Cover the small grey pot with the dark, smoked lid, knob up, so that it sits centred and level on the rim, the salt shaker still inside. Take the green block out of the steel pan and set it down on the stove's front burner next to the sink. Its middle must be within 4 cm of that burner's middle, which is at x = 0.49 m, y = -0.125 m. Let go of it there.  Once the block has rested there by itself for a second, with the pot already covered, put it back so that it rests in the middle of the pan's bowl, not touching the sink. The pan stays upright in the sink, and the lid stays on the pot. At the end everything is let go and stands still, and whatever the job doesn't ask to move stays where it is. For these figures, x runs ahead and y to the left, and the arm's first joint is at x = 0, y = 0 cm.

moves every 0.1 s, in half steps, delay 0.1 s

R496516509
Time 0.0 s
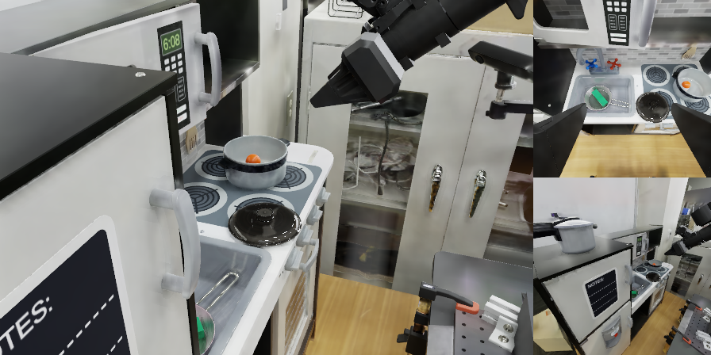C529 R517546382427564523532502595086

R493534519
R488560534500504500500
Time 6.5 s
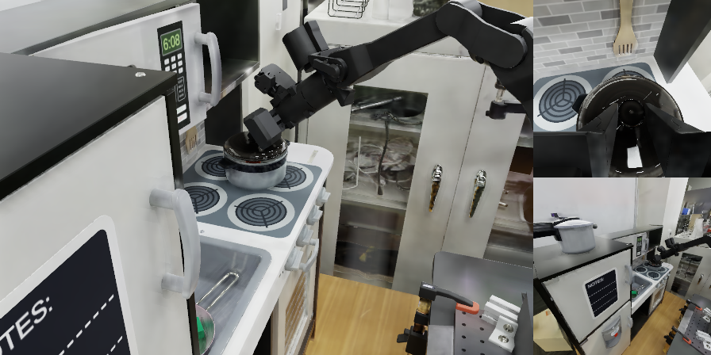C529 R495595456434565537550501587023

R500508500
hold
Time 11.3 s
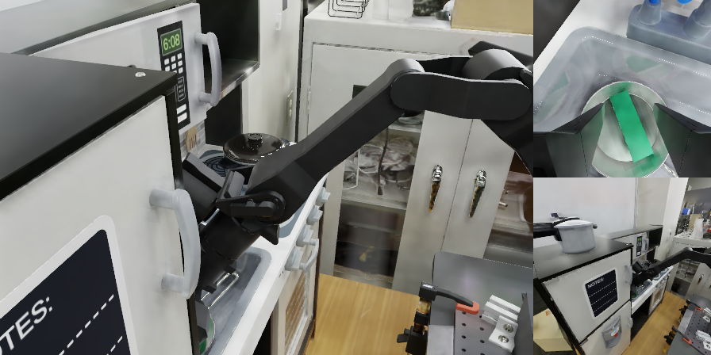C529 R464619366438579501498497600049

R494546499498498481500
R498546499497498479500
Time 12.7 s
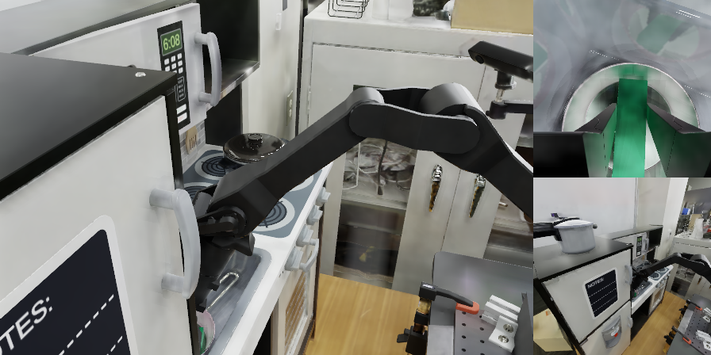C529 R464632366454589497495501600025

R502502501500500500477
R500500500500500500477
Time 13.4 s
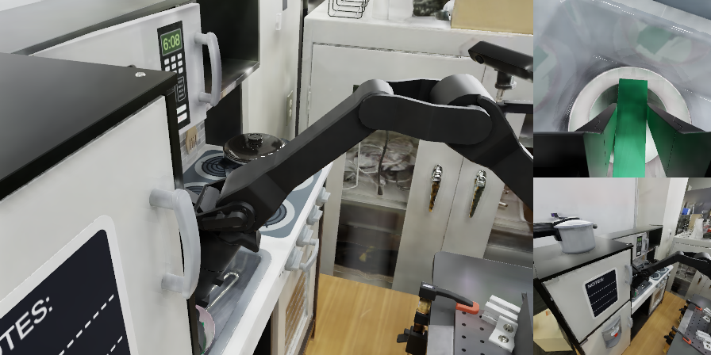C529 R464628366450586498495500600025

R506460510501506516490
R519446525501510521490
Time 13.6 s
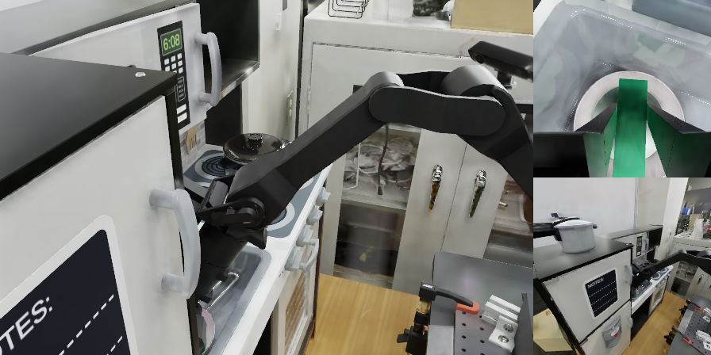C529 R464624366445584498496500600025

R529438536502512523490
R544436561503516521490
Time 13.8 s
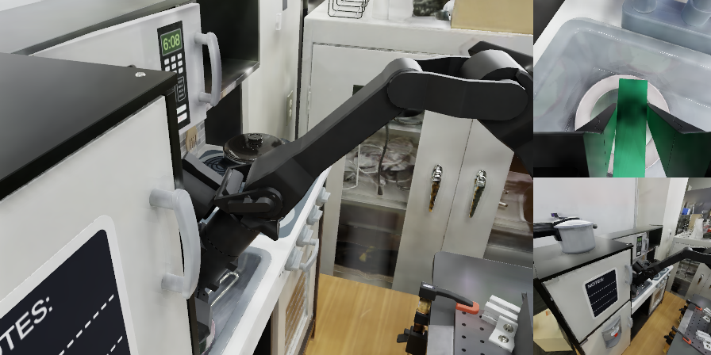C529 R466619369439579501500499600025

R554438577504518520490
R560450591503518512490
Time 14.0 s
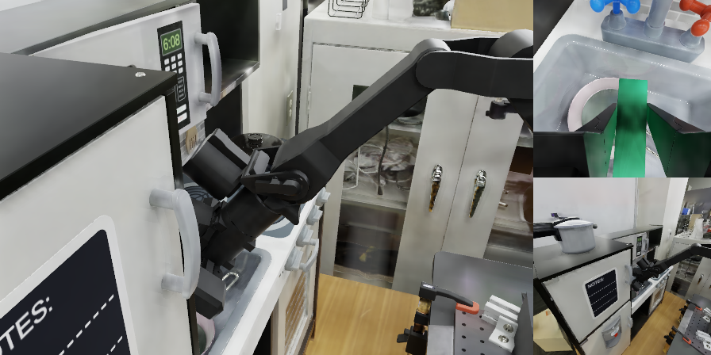C529 R471612375434575506506498600025

R562464597502514505490
R560478600500512496490
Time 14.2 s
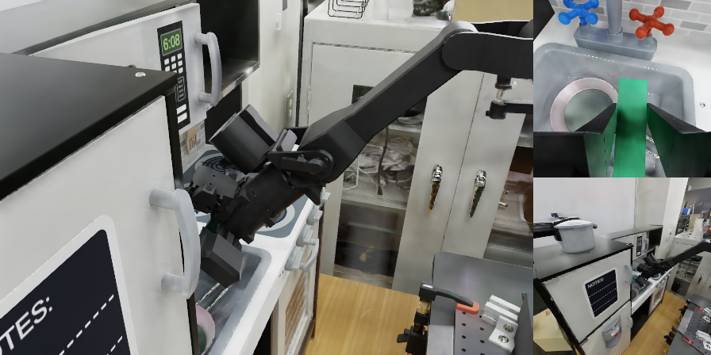C529 R476607385431572511513497599025

R557486601500512491490
R555496602498512486490
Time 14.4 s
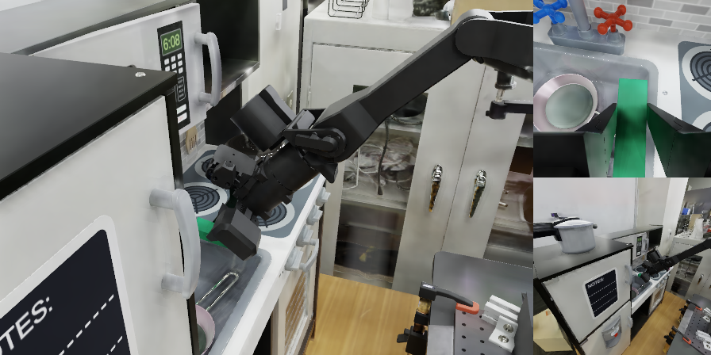C529 R482605396433573514517497598025

R554502604497512483490
R547510601495512478490
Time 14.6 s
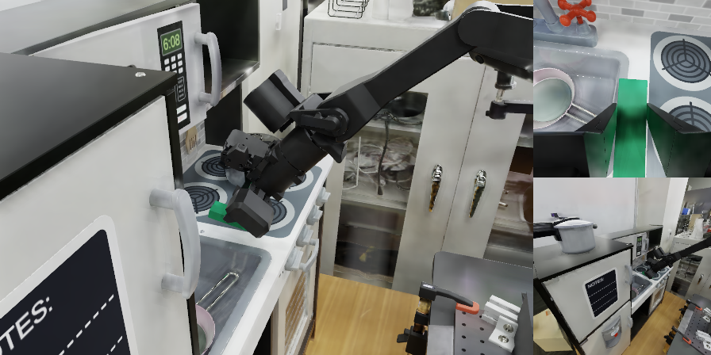C529 R488605406438577516521497598025

R539518593493510474490
R527520569493506474490
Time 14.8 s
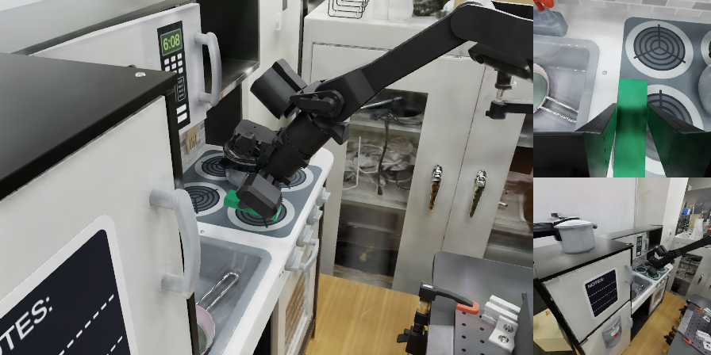C529 R492606416445582517525497597025

R520520550492506476490
R510512525495504487490
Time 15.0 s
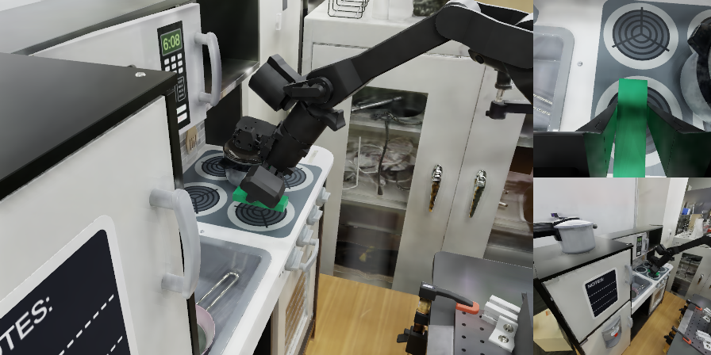C529 R495608423453587516527497596024

R503504508
hold
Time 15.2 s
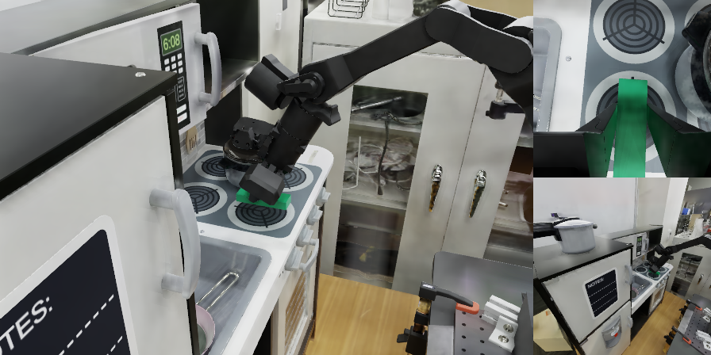C529 R496609424456589515528498596024

hold
hold
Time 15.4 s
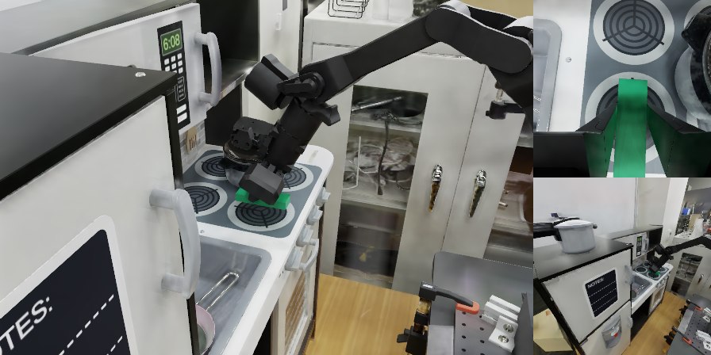C529 R496609424456589515528498596024

hold
R501514503
R500524504
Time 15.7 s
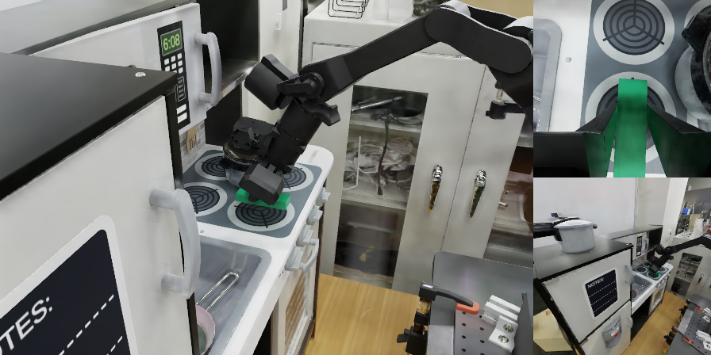C529 R496609424456589515528498596024

R500526504
R500522504
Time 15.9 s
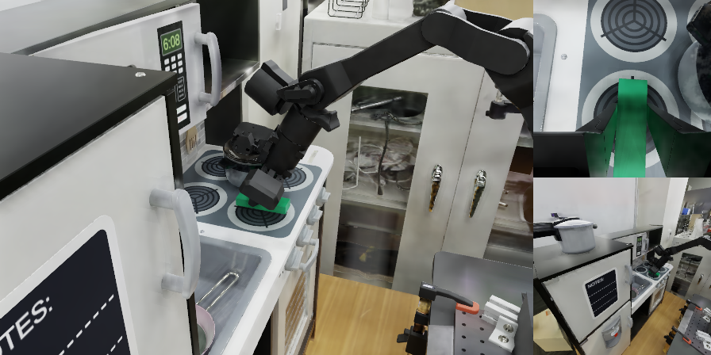C529 R496612425456589515528498596024

R499516502
R499512502
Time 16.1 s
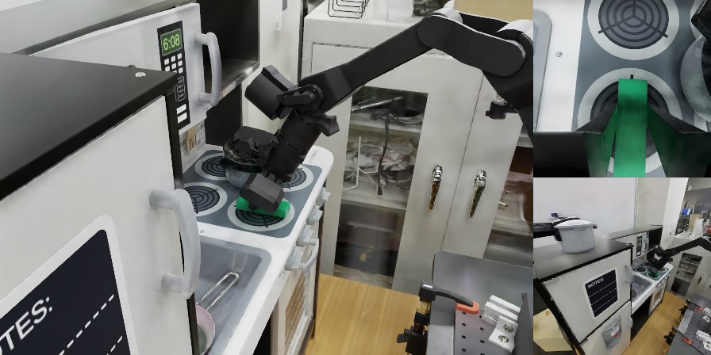C529 R496614425456589515528498596024

R500506500
hold
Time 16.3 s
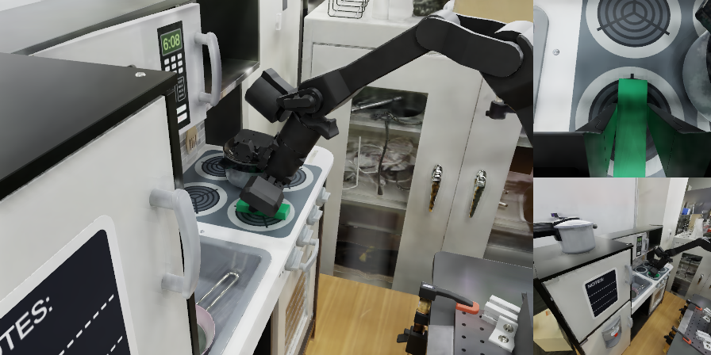C529 R496615425456589515528498596024

hold
hold
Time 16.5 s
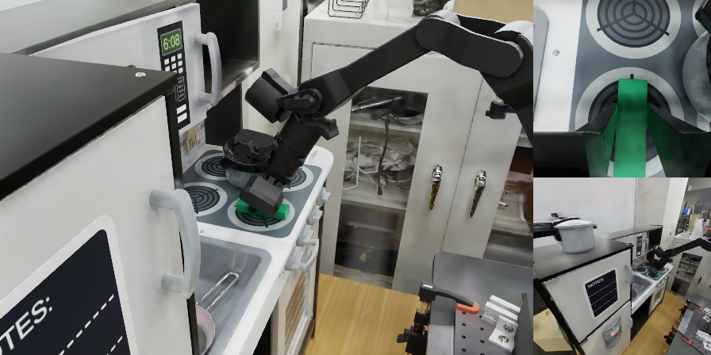C529 R496615425456588515528498596024

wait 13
R499500502501500498527
R498500499501500498527
R500500500500500500525
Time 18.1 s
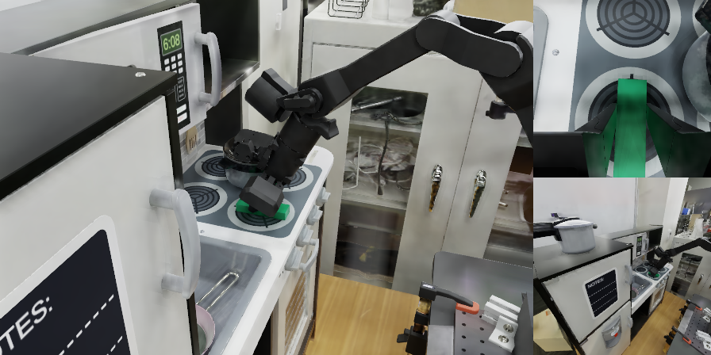C529 R496615425457589515528497596036

hold
hold
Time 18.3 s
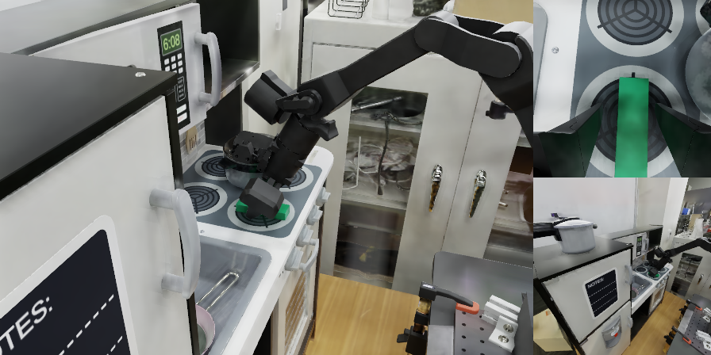C529 R496615425457589515528498596051

hold
hold
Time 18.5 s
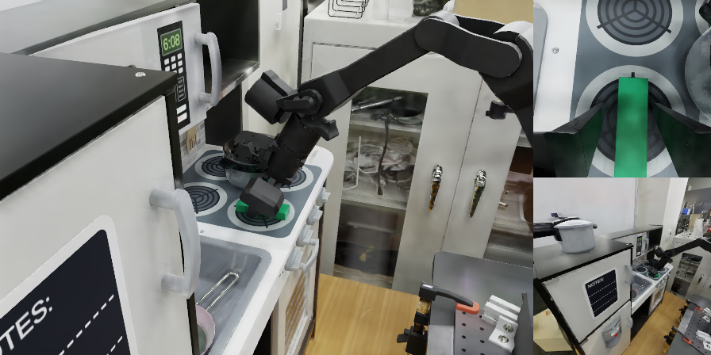C529 R496615425457589515528498596050

hold
R500492500
R500482500
R505474498496500500500
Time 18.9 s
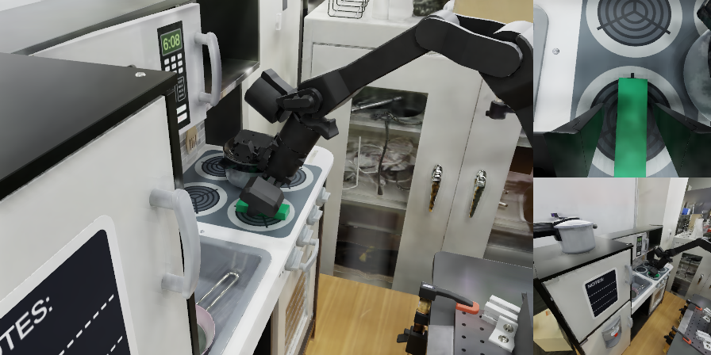C529 R496614425457589515528498596050

R512470497494502499500
R520470496491504500500
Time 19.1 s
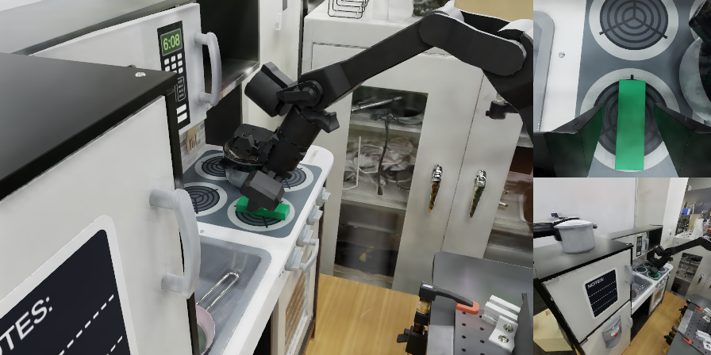C529 R496612425457589514528499596050

R525470494488504501500
R515482496493502501500
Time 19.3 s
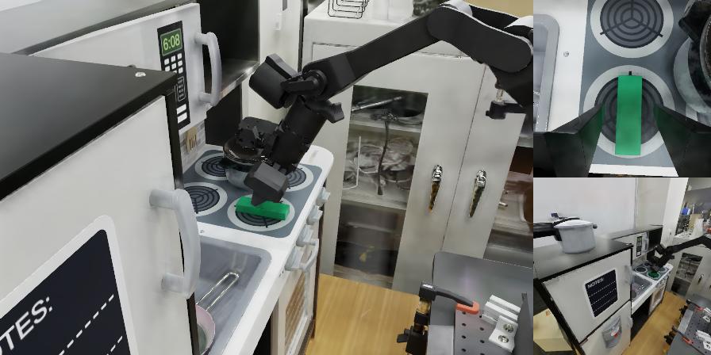C529 R498609424457590511529502596050

R505494498
hold
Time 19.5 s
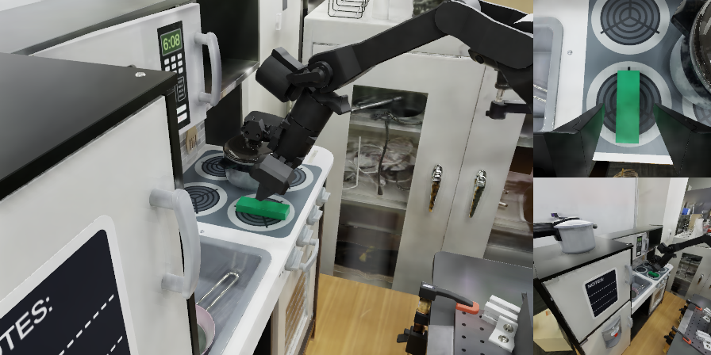C529 R500607424457590510530504595050

hold
hold
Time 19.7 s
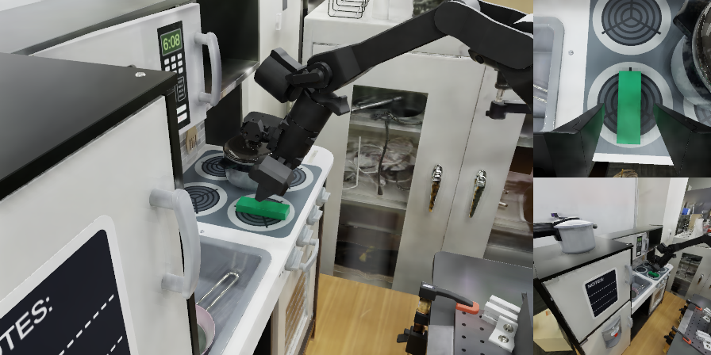C529 R500607424457590510530504595050

hold
R497516501
R497534501
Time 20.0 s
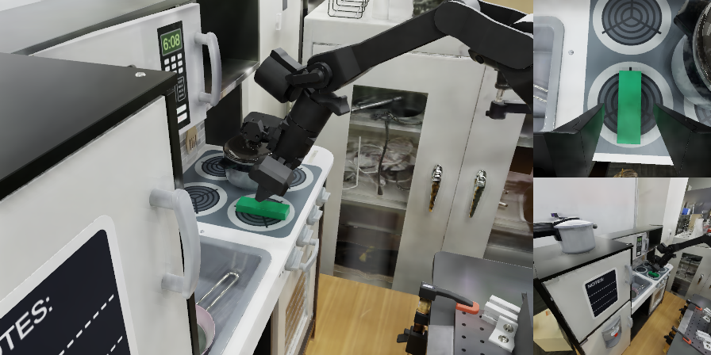C529 R500607424457590510530504595050

R496536503
R497530501
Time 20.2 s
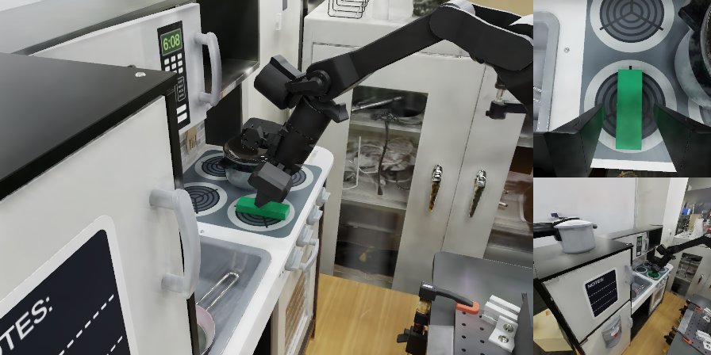C529 R499611424457590510530504595050

R497520501
R499516502
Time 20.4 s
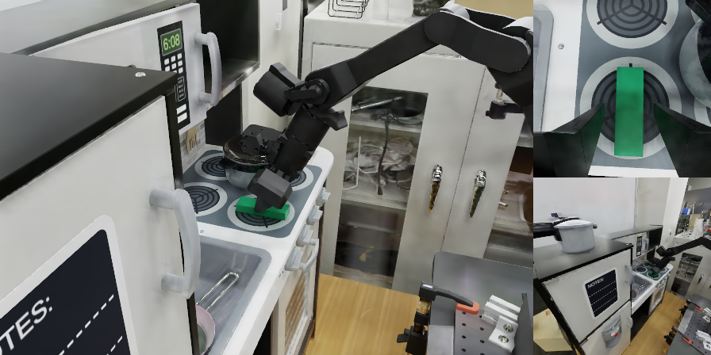C529 R499613424457590510530504595050

R499510502
R500504500
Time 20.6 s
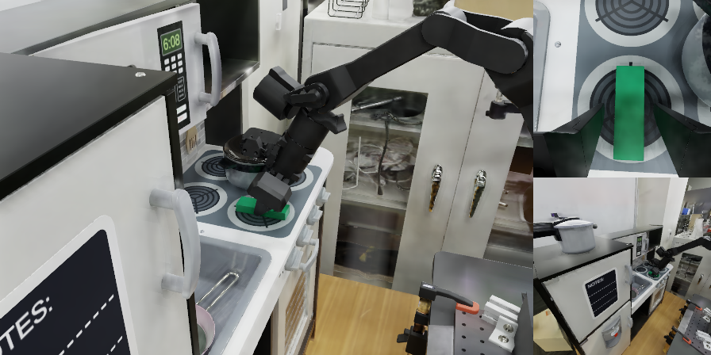C529 R499615425457590510530504595050

hold
hold
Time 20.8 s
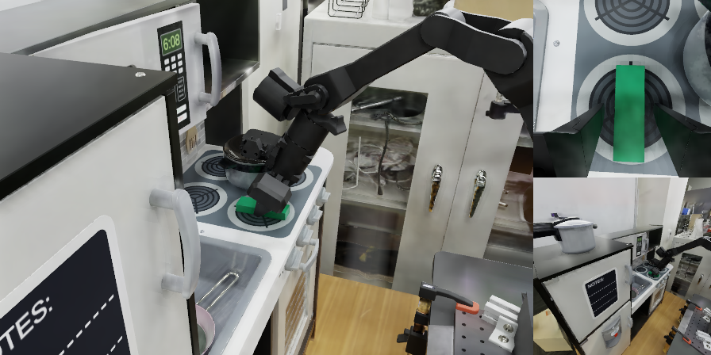C529 R499615424457590510530504595050

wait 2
R502500501500500500460
R499500502500500500460
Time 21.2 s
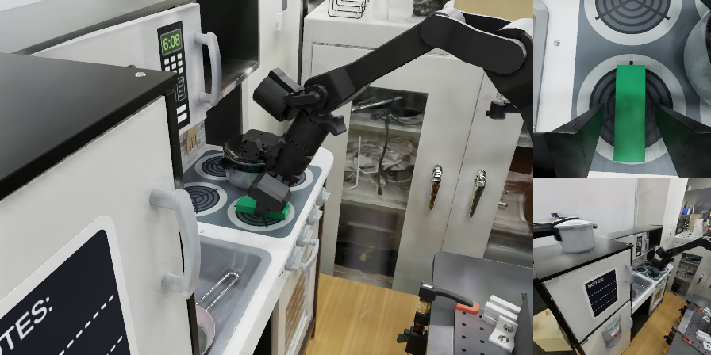C529 R499615424457590510530504595043

R502500501498500499465
R500498500500500500477
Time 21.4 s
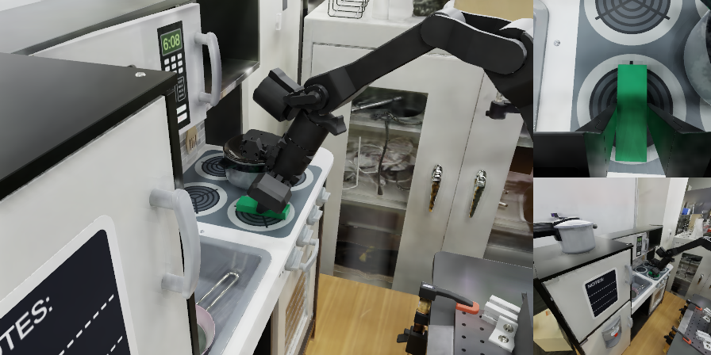C529 R499615424457590510530504595024

R500500500500500500477
R500500500500500500477
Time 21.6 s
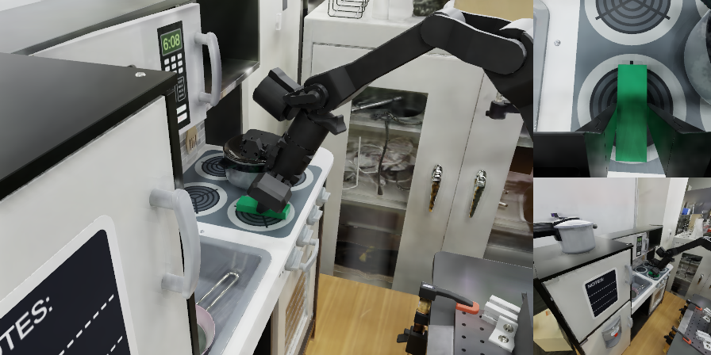C529 R499615424457590509530504595024

R500492500499500502490
R498482499
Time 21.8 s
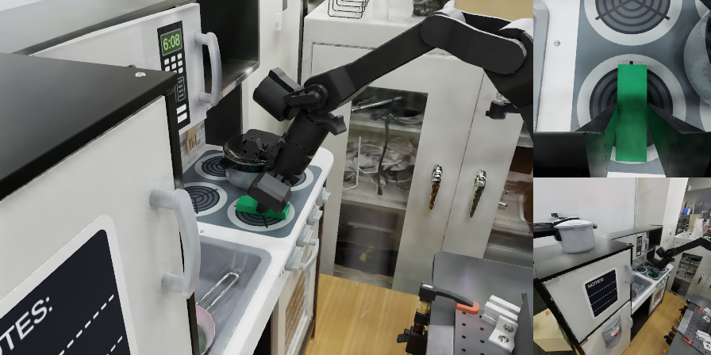C529 R499615424457590509530504595024

R495476491504500506490
R495478482505502509490
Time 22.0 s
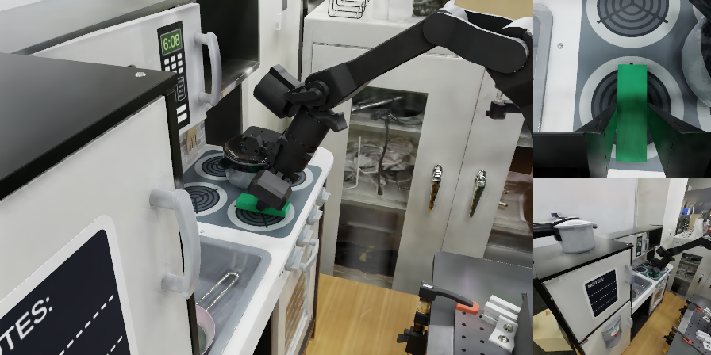C529 R499613424456589509530505595024

R483476456506500516490
R474472434506500521490
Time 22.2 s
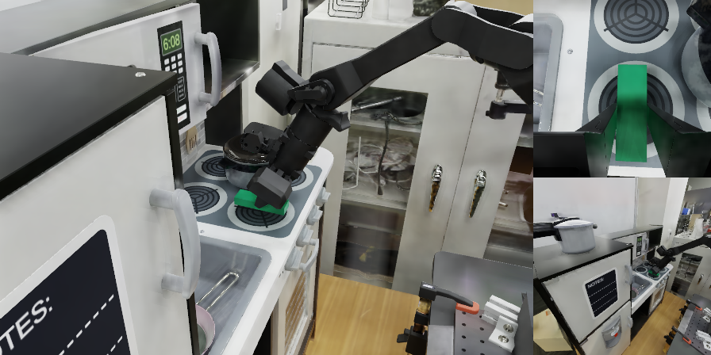C529 R498611422452587511530504595024

R461476410506498521490
R454482402506498519490
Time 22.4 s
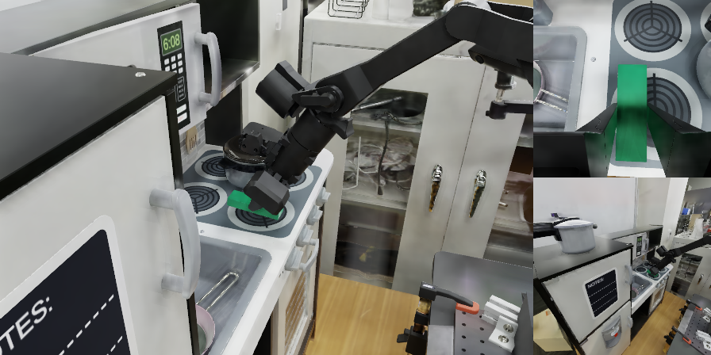C529 R495608414446583513529504595024

R449494399505496513490
R448500401503496512490
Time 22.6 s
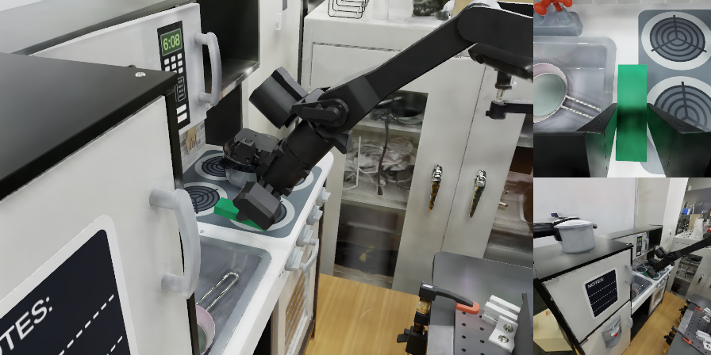C529 R490606404441580514528504596024

R450512402499496506490
R447518403499494502490
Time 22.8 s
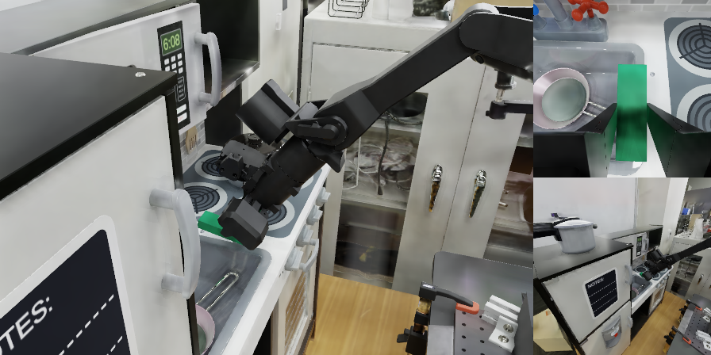C529 R485607394438577514526504596024

R446530405495492496490
R447538408495490493490
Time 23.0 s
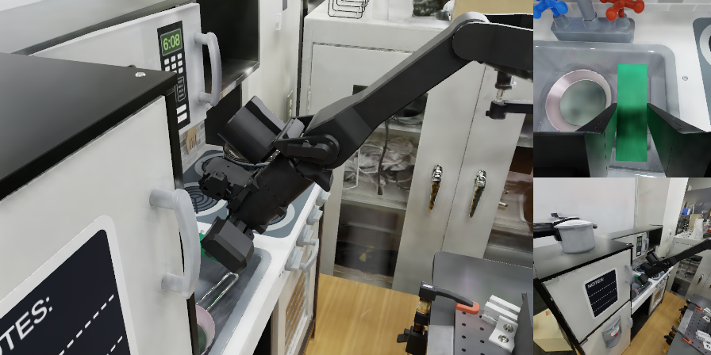C529 R480609384438578512524505597024

R455544418493490488490
R461548425493490483490
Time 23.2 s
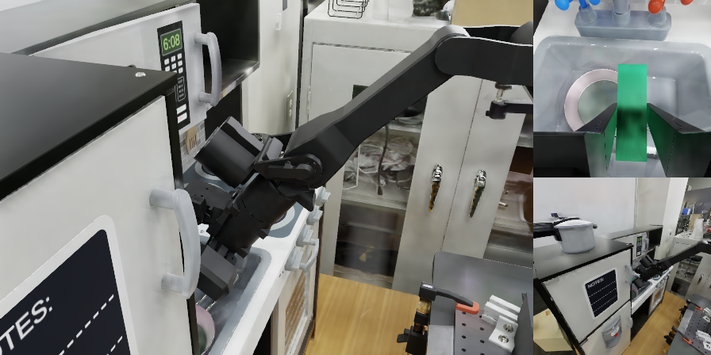C529 R475613375440580507520506598024

R472542448494492484490
R480538464494492486490
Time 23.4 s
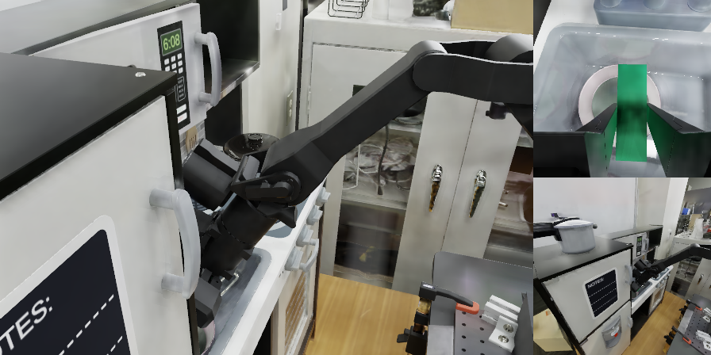C529 R471618368445583504518507598024

R492520485497496492490
R498506495
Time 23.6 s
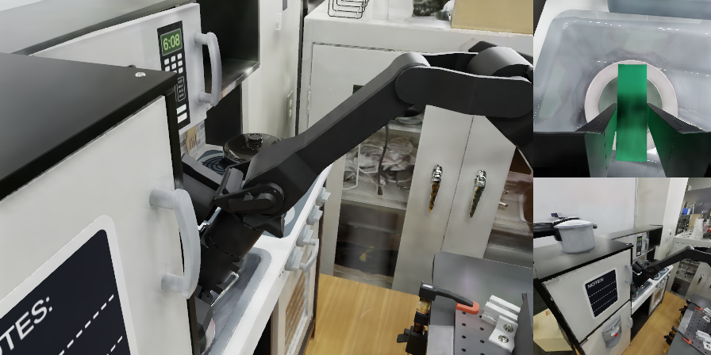C529 R470621366448586501516508598024

hold
hold
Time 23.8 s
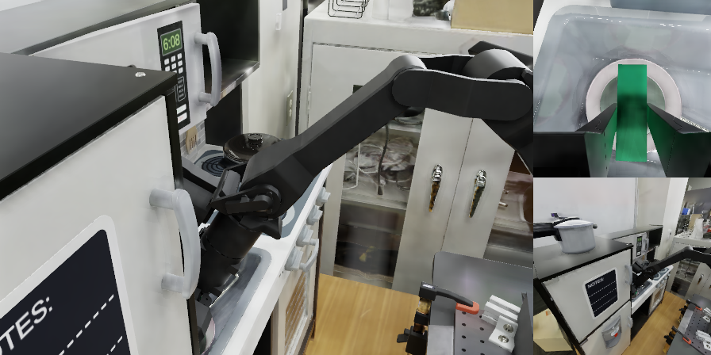C529 R470621365449586501516508598024

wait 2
R492514503
R487530505
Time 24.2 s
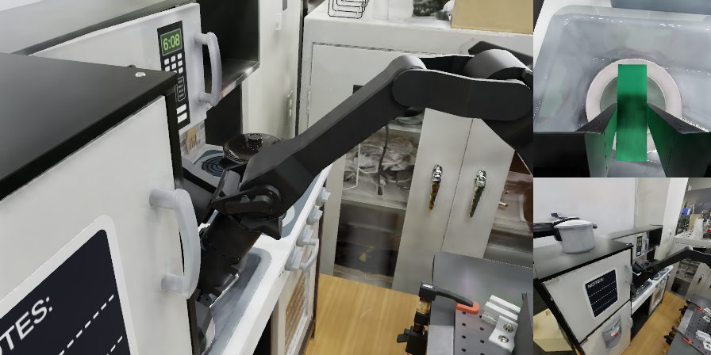C529 R469622365449586501516508598024

R489534504500500496490
R496534500499500493490
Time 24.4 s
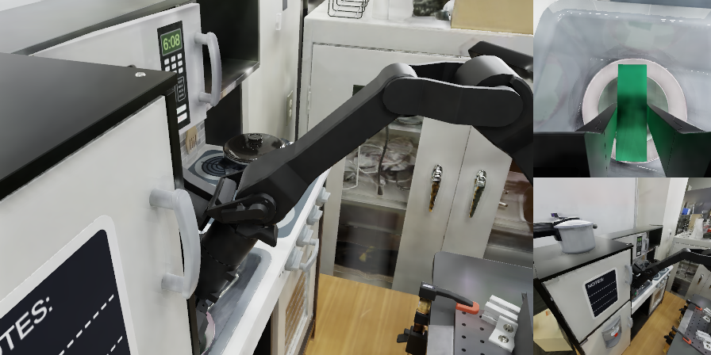C529 R468625365449586501516508598024

R497530501497500492490
R499528502497500492490
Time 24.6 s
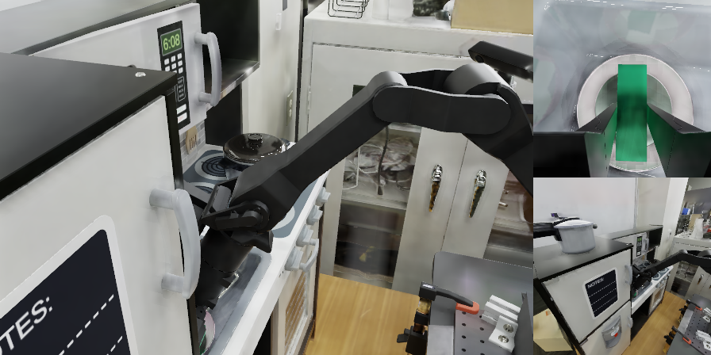C529 R468628366452587501516508598024

R499520502
R499514502499500497490
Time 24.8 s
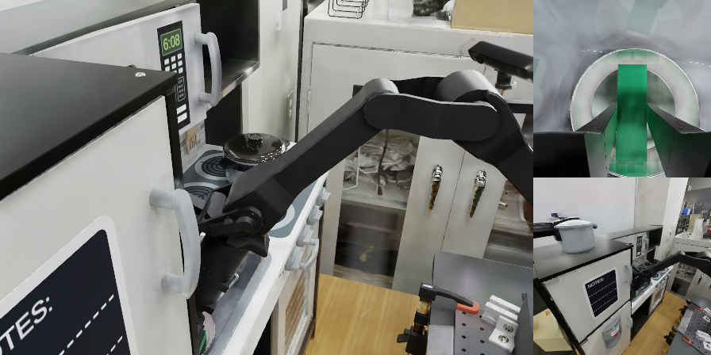C529 R468631366454589500517508598024

R500508500
hold
